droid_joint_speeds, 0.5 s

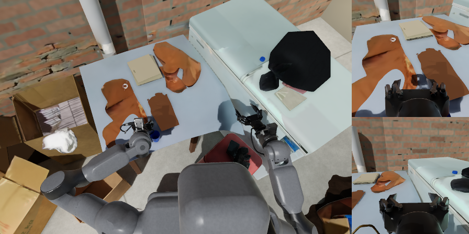R joints -78 45 50 119 46 -34 -8, 540 -328 201, 92 25 -29, 26 -96 1, 88. L joints 12 -34 35 -122 -109 18 -73, 531 203 90, 70 6 -71, 9 -100 1, 73. Camera 8 52 1175, 45 -3 -89, -4 -100 1

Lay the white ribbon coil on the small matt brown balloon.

[0.00, 0.00, 0.00, 0.00, 0.00, 0.00, 0.00, 0.00, -0.12, -0.10, -0.04, 0.40, -0.09, 0.20, 0.16, 0.19]
